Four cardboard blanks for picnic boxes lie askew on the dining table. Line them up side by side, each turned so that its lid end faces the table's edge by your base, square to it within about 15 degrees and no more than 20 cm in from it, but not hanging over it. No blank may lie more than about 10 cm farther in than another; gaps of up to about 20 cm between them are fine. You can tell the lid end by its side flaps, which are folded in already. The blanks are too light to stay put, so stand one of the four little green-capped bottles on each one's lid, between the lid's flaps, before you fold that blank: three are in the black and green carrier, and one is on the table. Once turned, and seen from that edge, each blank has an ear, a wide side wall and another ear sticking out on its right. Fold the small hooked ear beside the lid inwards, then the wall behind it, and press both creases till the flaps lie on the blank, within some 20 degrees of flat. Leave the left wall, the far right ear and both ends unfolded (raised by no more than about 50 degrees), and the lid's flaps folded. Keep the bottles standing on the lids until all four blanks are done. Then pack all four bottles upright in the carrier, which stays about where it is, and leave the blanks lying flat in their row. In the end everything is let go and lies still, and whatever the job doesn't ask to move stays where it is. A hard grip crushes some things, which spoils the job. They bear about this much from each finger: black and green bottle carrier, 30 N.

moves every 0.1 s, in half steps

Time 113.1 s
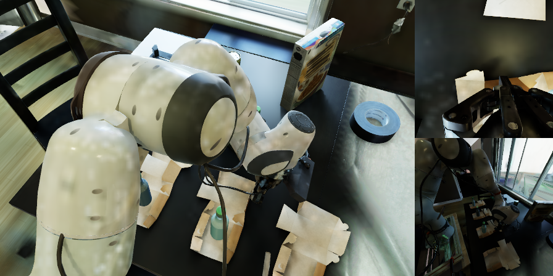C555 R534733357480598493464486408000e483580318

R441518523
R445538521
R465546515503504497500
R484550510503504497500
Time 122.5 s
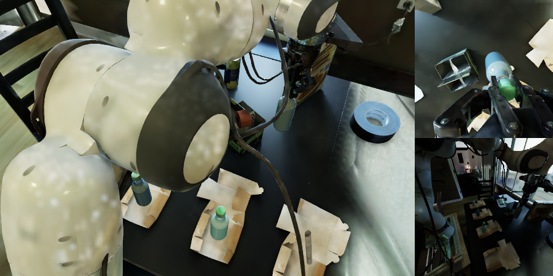C555 R554658393499600498526498404026e480565303

R493538306504544499490
R490552309504546499490
R490560315506546497490
R492562316506544497490
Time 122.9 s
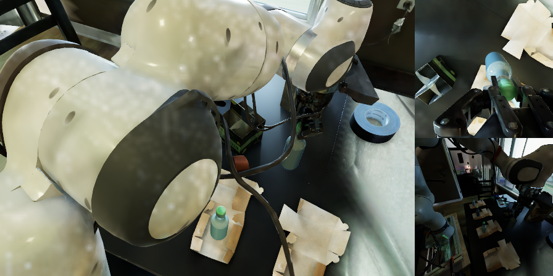C555 R557667366498600497505497400026e478558290

R493562320506544497490
R493560323507544496490
R495558327506544494490
R495556330506544494490
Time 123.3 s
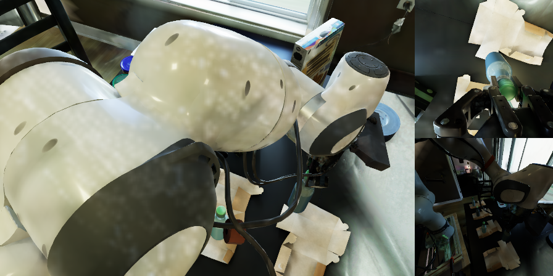C555 R560677344498600497486497401026e478554281

R495556336507544496490
R495558342507544496490
R496558360507540496490
R497560376504538496490
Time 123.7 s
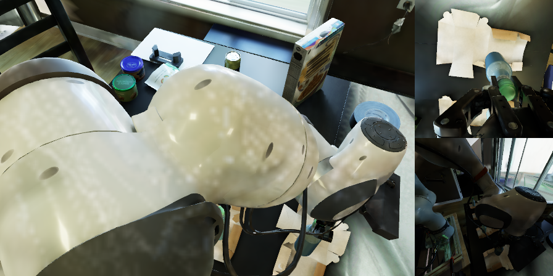C555 R563688319498600498466497406026e479553275

R492540421504528496490
R490524459504522496490
R490510490507514496490
R490504504507510496490
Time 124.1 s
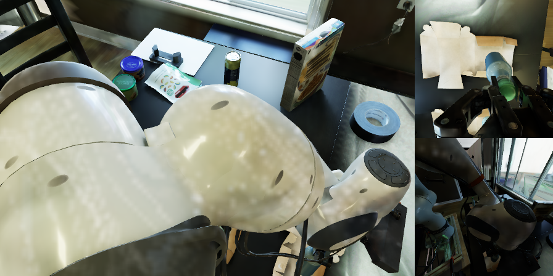C555 R563693308499600498457497410026e480553273

R490502507506508497490
R489502506506508497490
R489502506506508497490
R489502506506508497490
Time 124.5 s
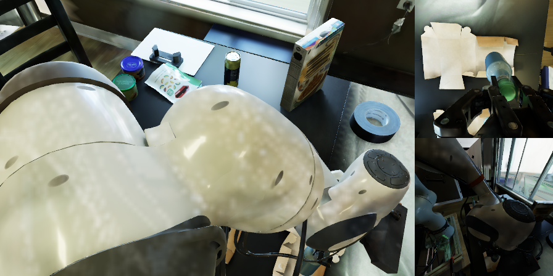C555 R564693308499600498455498411026e480553273

R490500504504506499490
R490498504
R492494506
R494492506
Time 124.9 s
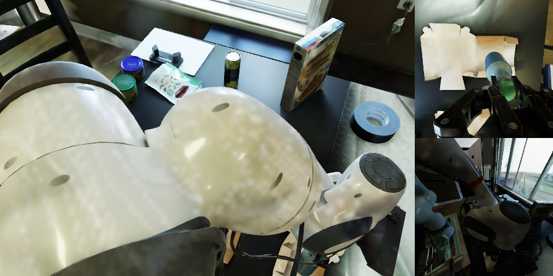C555 R563694308500600499453499412026e480553273

R494492506
R496494504
R497496503
hold
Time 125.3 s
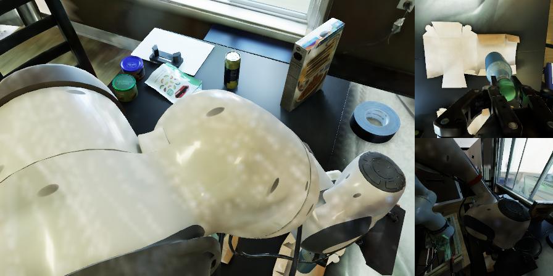C555 R562693308500600501453500412026e479553272

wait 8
R507522499500500497490
R514542500500498494490
R514560500
R513572499
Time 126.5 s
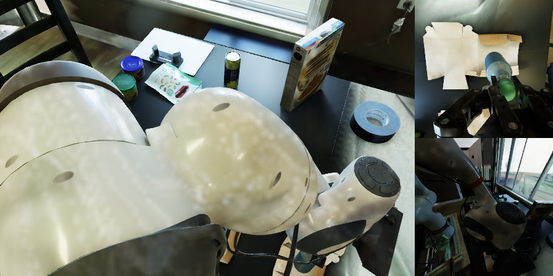C555 R562696309501600502452502412026e480554274

R511564497497496497490
R513550496497494497490
R516530496500494497490
R518514496500494497490
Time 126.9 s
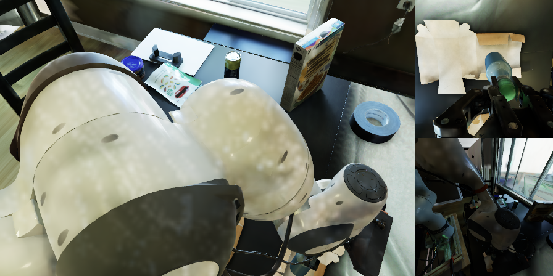C555 R561703309501600500452500412026e483556280

R518506496501494499522
R518502496501494499522
R517502494501494499522
R511504494500496500514
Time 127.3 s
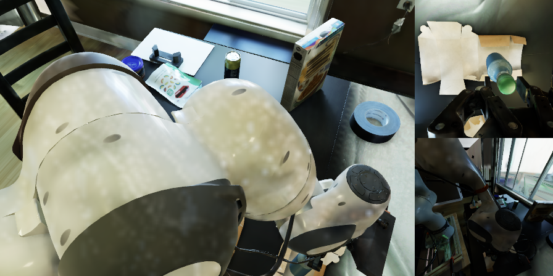C555 R563702309501600501453502412046e484556280

R534506477
R557506463
R592508451496498507487
R616514444494500514487
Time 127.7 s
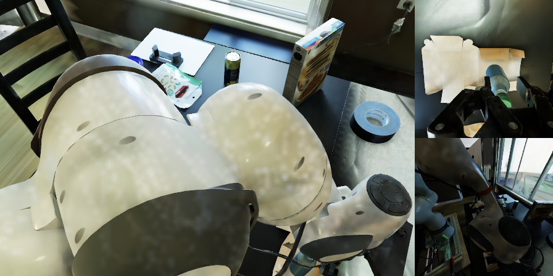C555 R572702304502600502453502412040e488558282

R626558465493500524464
R630602489491498528474
R616648529490496533466
R602680557487496535476
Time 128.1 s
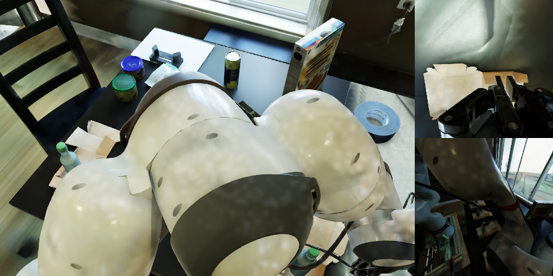C555 R589710301490600501453496412008e503570289

R569678561489496528486
R547662555490498518500e600650550
R521622535494500511500e566604524
R507582521496502507500
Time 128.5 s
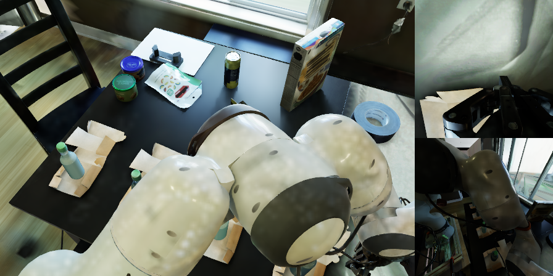C555 R594732309482598497456490411000e517590298

R500542511497504503500
R493520510
R484508513497506500500
R476506516497506500500
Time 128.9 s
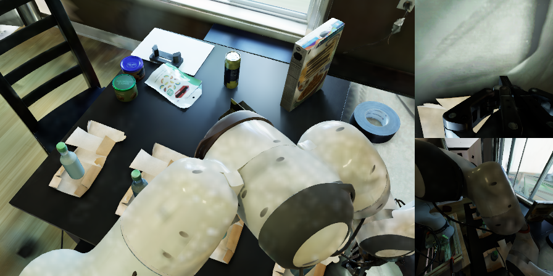C555 R593738311480598498457489410000e519593298

R469504514496506499500
R463502514496506499500
R460488511496506499500e483470497
R458474511496506499500e477460494
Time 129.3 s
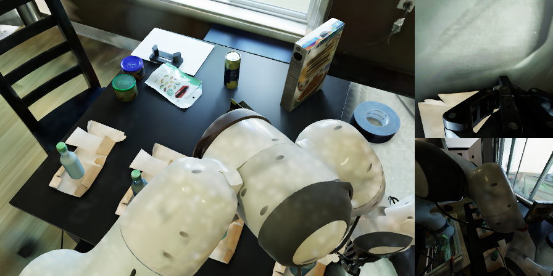C555 R591739314480598498457490410000e519593299

R452462511496506499500
R448456510494504500500
R438466511493504499500
R431480515492502500500
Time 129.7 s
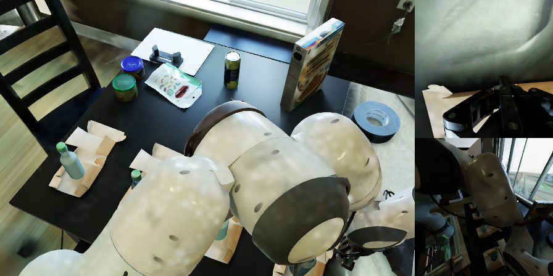C555 R587735317480598500456491411000e516589299

R432502514492502500500
R438520511492502500500
R453524501490502499500
R470524493492504497500
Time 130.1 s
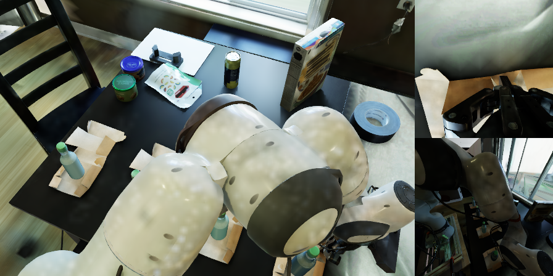C555 R580737320480598500456491411000e514588300

R482520490492504497500
R489520489493504499500
R489518489493504499500
R489518489493504499500
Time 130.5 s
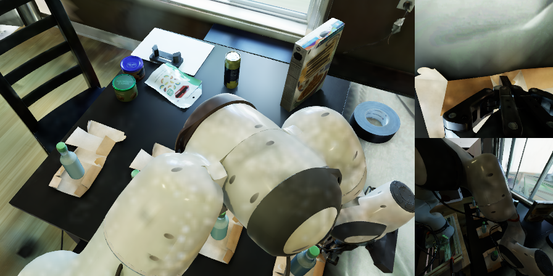C555 R580738320480598499456491411000e514587300

R501450507493504499500
R516382527493504499500
R513384527492502500500
R503404517493502501500
R487444499492502503500
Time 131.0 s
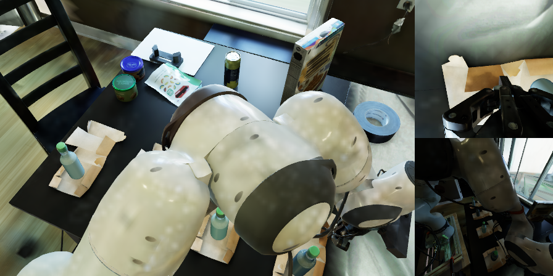C555 R584726326482598501456493410000e511582299

R480482483489504503500
R479500476487504504500
R477502477487502504500
R482500484489502503500
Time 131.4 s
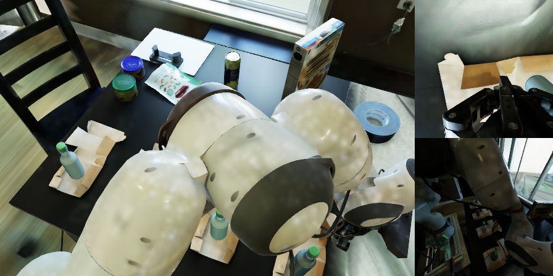C555 R582724324481598498455490411000e510581299

R490496493493502501500
R496494499
R500494500
R501496499
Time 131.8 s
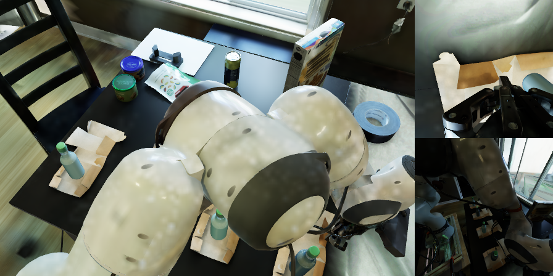C555 R581724324480598496455487412000e509581300

R501496499
R500496500
R500496503
R500496503
hold
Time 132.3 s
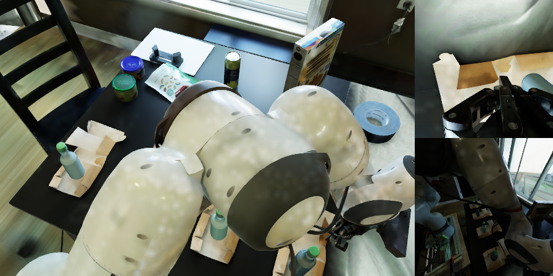C555 R582723324480598496455487412000e509581299

hold
R558510502500492500500
R617520502500484500500
R646544507501486499500
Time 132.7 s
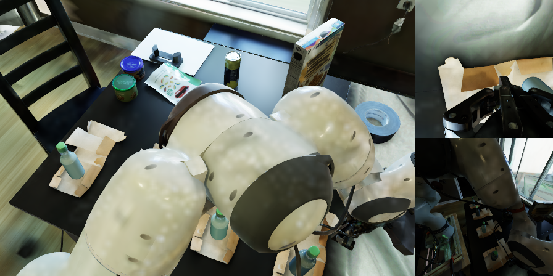C555 R588722324481598495457487411000e511583299

R653572512503488500500
R606598513501490501500
R559612517500492503500
R524600521500492503500
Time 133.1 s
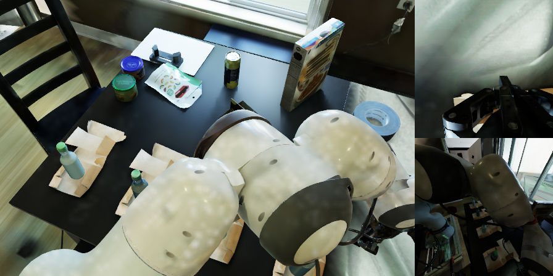C555 R601730323481598494458487410000e520595300

R507578524503492503500
R503552525504494501500
R504536524504496499500
R503526523506496497500
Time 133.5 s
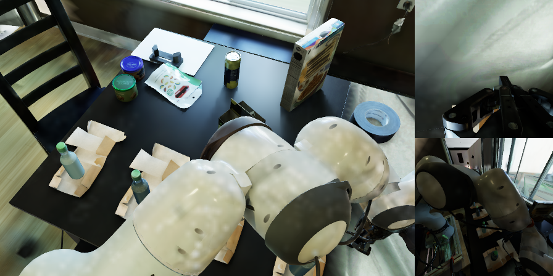C555 R599736325479598493460485410000e521600301

R499522521506496497500
R494522523504498496500
R490522521504498496500
R484520521504498496500
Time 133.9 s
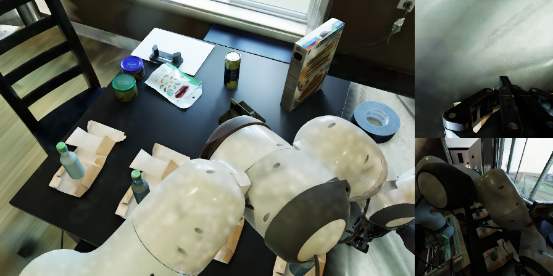C555 R598736326479598493460485409000e521600302

R479518521
R474514523
R472508523
R470490524506502497500
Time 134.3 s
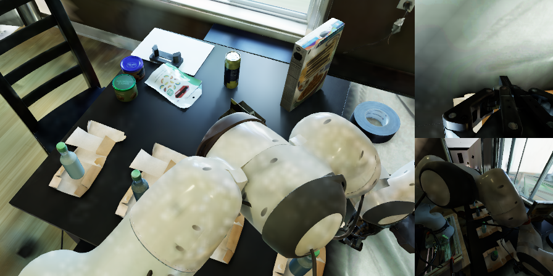C555 R595737328479598493462485409000e520599303

R469474523506502497500
R465466524506504497500
R458462525504504496500
R446480528504504496500
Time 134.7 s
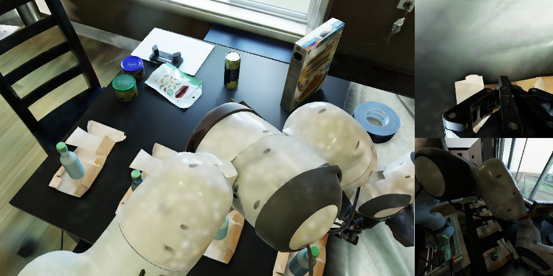C555 R591732331479598493462486409000e517594303

R436498530504502496500
R438526528
R442546527
R462552518504504496500
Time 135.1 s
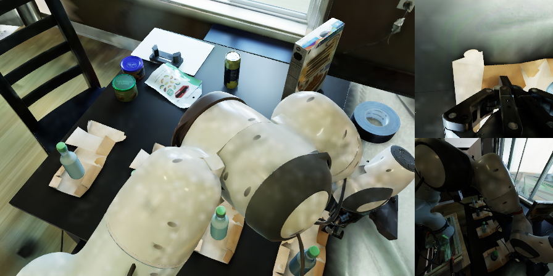C555 R582734334479598493463485408000e513591305

R482550513504504496500
R497542508504504496500
R506540508504506496500
R508534511504504496500
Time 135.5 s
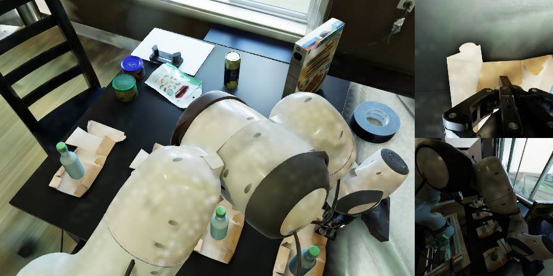C555 R580737334479598493463485408000e513591306

R508530511504504496500
R511486511504504496500
R514444511506504497500
R516404510506504497500
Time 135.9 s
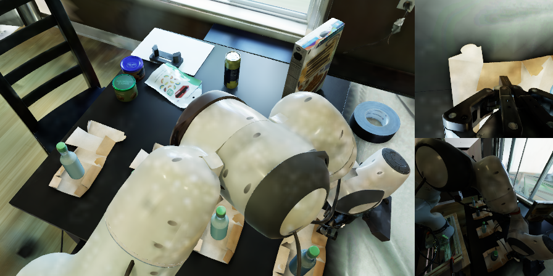C555 R581734334480598493462486408000e512590305

R511374506504504499500
R503400503
R494440500
R487482496
